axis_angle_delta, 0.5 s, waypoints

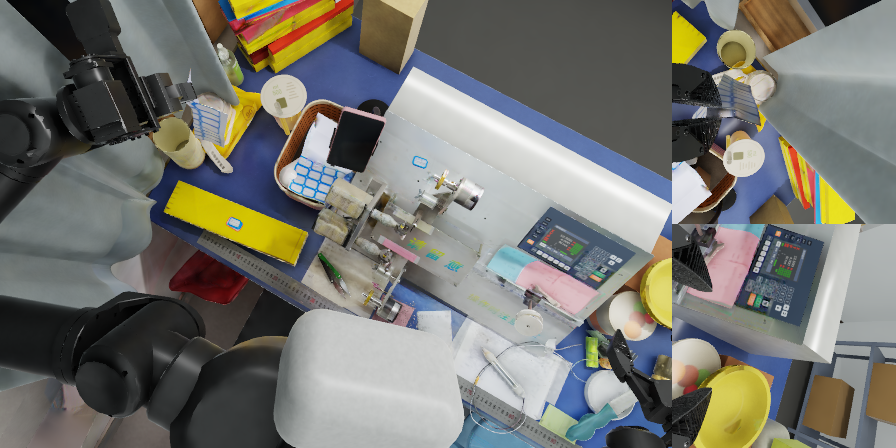R 376 -455 222, 76 29 -59, 37 -93 2, 92. L 347 437 351, 44 15 -89, 66 -73 21, 9. Camera 153 49 1118, 15 8 -98, 46 -89 0

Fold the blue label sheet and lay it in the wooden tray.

left position: 1.4 1.7 4.1; rotation: -0.19 -0.15 0.97 12.9; gripper: 0.0
